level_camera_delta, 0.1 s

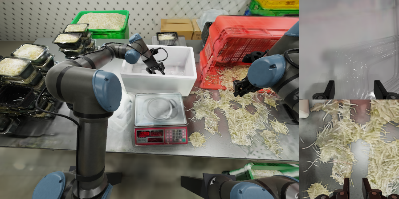R 427 488 323, 0 100 0, 100 0 -5, 22. L 68 668 618, 55 82 -17, 78 -58 -25, 60. Camera 742, -1 86 52, 100 2 0

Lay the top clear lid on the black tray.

R500500500500500500501 L494501501500500501499
